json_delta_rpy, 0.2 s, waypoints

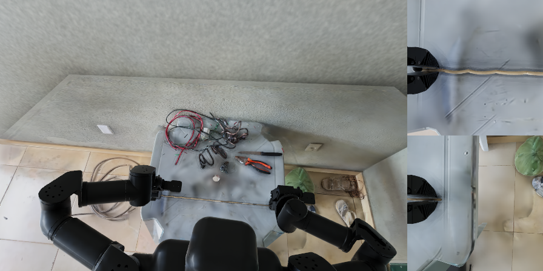R 302 -280 17, 0 1 -100, -100 -1 0, 4. L 305 265 19, 0 -1 -100, -100 1 0, 4. Camera 52 50 1183, 45 2 -89, 8 -100 2

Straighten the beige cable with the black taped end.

{"right": {"position": {"x": 1.5, "y": -2.3, "z": 0.7}, "rotation": {"roll": -0.5, "pitch": -0.2, "yaw": -0.5}, "grip": 0.31}, "left": {"position": {"x": 0.7, "y": 1.8, "z": -0.8}, "rotation": {"roll": 0.1, "pitch": -0.1, "yaw": 0.0}, "grip": 0.31}}
